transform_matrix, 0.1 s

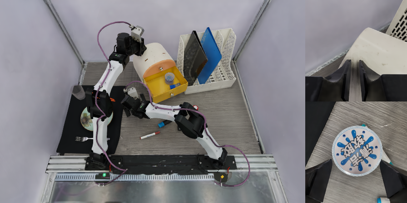R 327 145 40, 68 26 -69, 40 -92 4, 87. L 614 81 268, 79 -55 -26, -57 -82 1, 15. Camera -160 8 963, 50 3 -87, 0 -100 -3
right matrix: 0.617 0.400 0.678 0.327 0.305 -0.915 0.263 0.145 0.725 0.045 -0.687 0.040; gripper: 0.087
left matrix: 0.214 -0.570 0.793 0.614 -0.142 -0.822 -0.552 0.081 0.966 0.005 -0.257 0.268; gripper: 0.015

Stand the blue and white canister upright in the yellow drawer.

right matrix: 0.601 0.391 0.697 0.348 0.273 -0.920 0.281 0.155 0.752 0.021 -0.659 0.040; gripper: 0.089
left matrix: 0.214 -0.570 0.793 0.614 -0.142 -0.822 -0.552 0.082 0.966 0.006 -0.257 0.268; gripper: 0.014
